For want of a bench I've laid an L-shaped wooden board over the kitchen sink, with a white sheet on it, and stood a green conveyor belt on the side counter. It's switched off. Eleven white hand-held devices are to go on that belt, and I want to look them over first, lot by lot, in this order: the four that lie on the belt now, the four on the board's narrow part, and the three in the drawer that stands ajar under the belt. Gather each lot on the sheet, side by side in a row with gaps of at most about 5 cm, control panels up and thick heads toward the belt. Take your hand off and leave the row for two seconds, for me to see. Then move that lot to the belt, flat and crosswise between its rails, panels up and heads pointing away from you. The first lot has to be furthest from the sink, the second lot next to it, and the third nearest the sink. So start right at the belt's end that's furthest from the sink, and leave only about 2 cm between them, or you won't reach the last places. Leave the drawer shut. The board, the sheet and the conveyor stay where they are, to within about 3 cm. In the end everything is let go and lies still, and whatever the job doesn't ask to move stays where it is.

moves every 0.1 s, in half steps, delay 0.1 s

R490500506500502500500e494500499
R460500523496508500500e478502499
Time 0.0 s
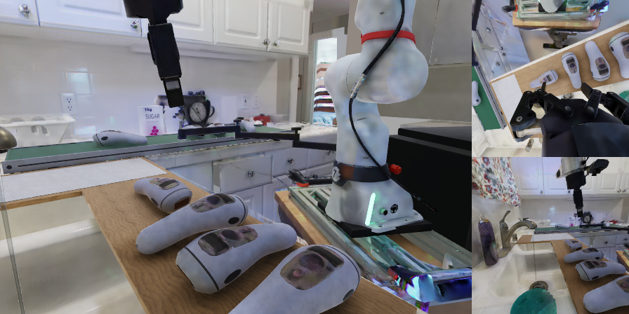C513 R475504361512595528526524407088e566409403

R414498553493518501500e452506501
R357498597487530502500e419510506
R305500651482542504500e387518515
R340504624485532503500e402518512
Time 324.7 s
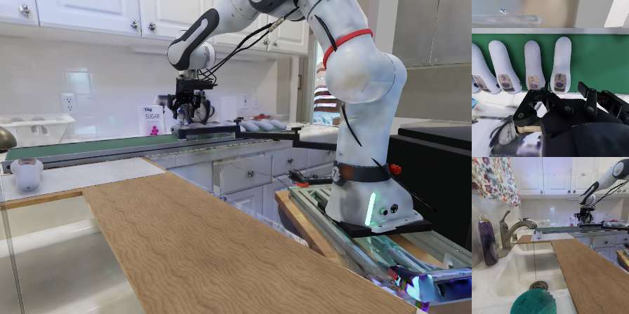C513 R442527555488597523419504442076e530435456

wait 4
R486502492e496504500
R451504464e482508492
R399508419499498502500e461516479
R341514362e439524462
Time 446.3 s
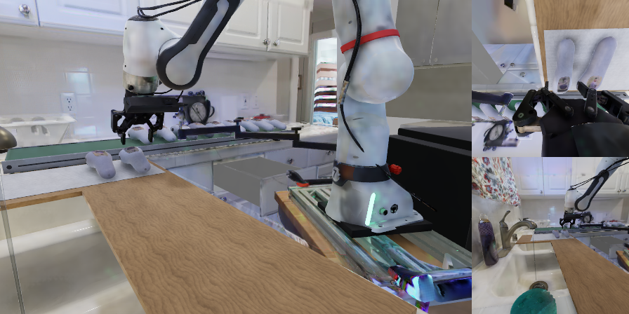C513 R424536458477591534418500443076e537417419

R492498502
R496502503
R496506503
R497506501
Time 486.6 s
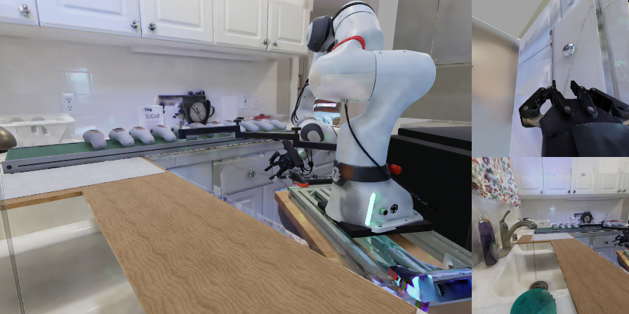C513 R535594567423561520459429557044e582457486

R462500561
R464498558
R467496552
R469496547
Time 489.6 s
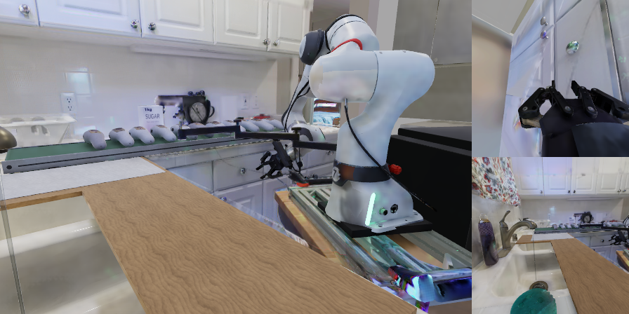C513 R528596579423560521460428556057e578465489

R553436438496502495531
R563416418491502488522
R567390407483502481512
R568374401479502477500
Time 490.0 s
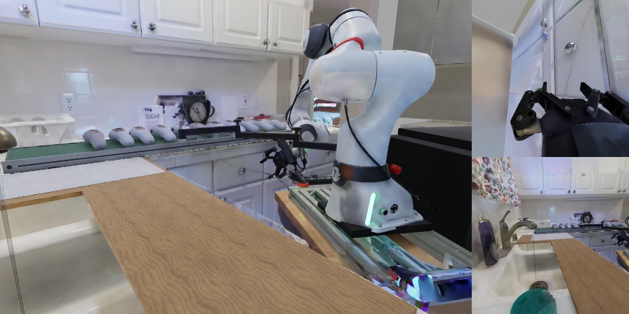C513 R533591577424562522459430558087e580459487

R551396412481500480500
R540392415480502478500
R536392415479502477500
R534382414475502475500
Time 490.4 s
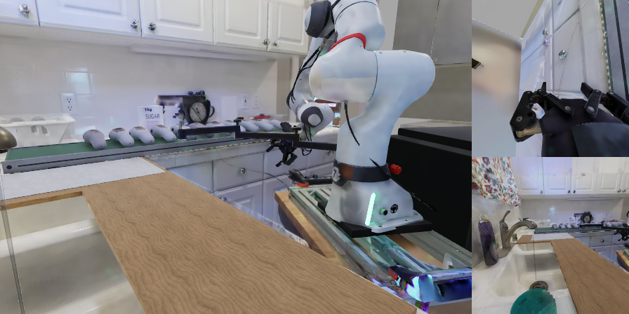C513 R540574571432571517454440565088e577442478

R535370416474504472500
R527398426481504480500
R519434433485502490500
R514472437490500497500
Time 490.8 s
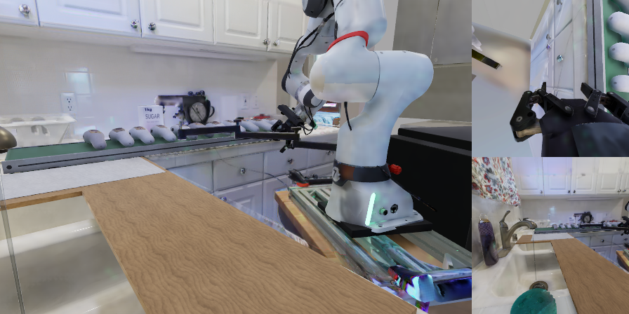C513 R542558568441580513449450570088e574432469

R517498441491498500500
R516506447491498500500
R513504452493496501500
R509496459495496502500
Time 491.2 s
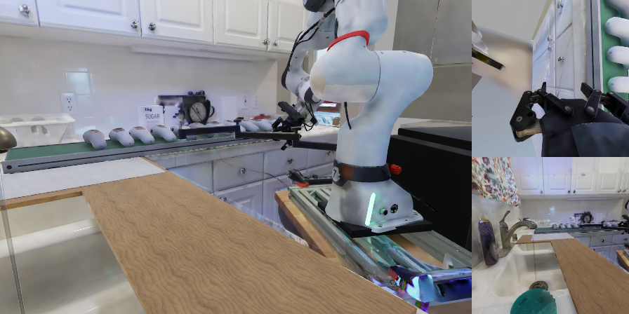C513 R544558565442580512449453572088e573429467

R504490472
R500488484
R498490495
R497496501
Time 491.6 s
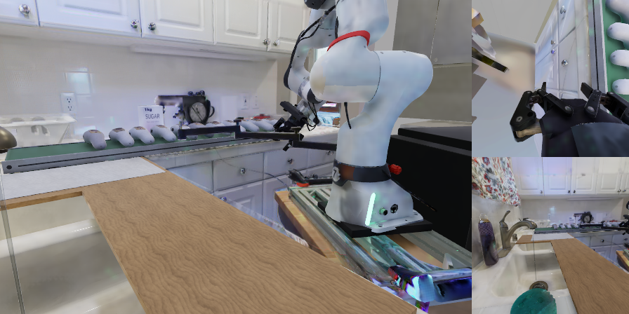C513 R545557560441580509449454573088e573428465

R498502504
R500506504
R503508504
R503508504
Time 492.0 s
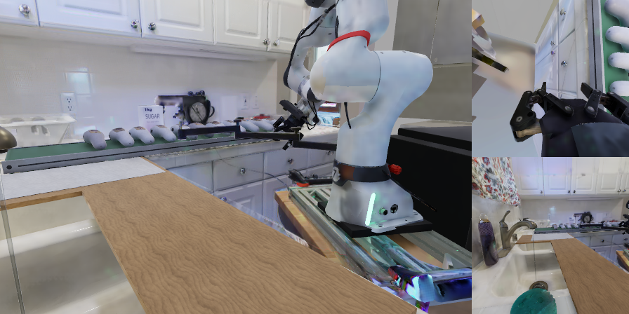C513 R544557560441580509448454572088e573427464

R502506505
R500506504
R500506504
R500506504
R499506506
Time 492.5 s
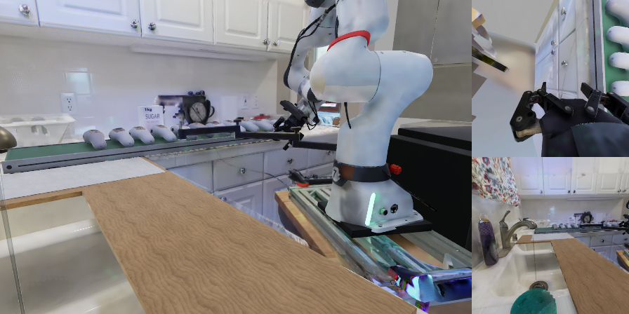C513 R544557560441580509448454572088e573427464

R499504506
R501500507
R500498509
R500498509
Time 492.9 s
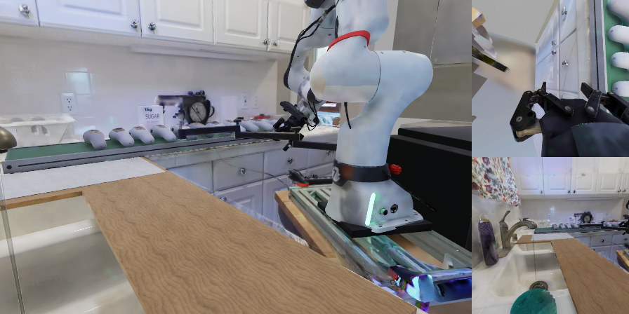C513 R544558560441580509448454572088e573427464

R499498506
hold
hold
hold
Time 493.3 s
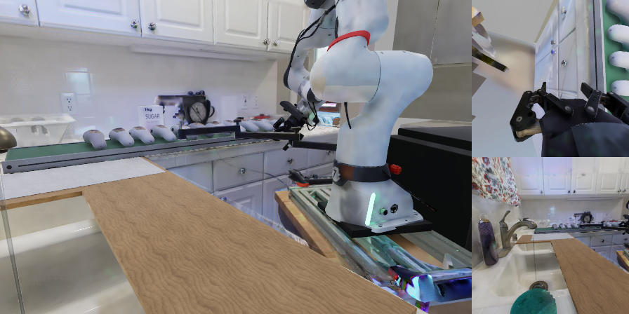C513 R545557560441580509448453571088e573427465

hold
hold
hold
hold
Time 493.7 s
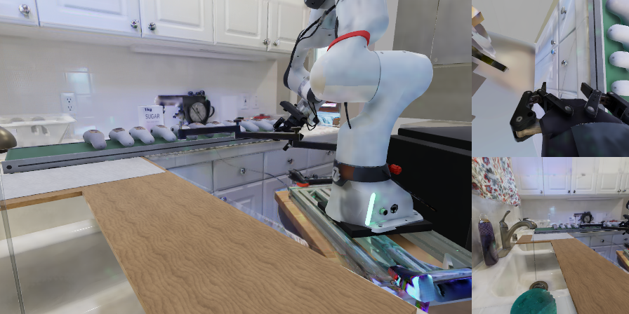C513 R545557560441580509448454571088e573428465

hold
hold
hold
hold
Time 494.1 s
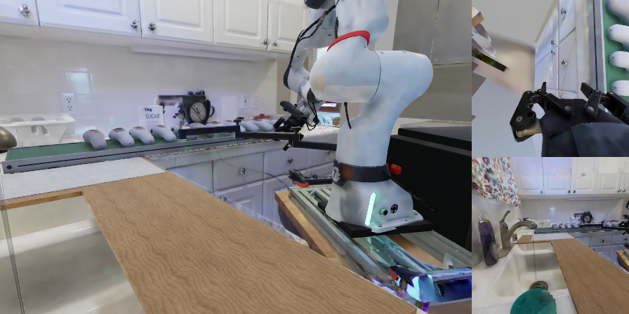C513 R544557560441580509448454571088e573428465

hold
hold
hold
hold
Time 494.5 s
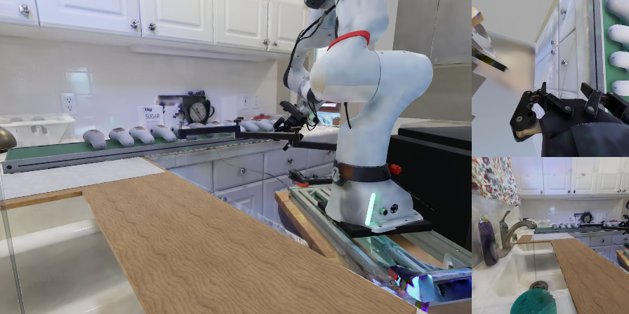C513 R544557560441580509448453571088e573428465

done
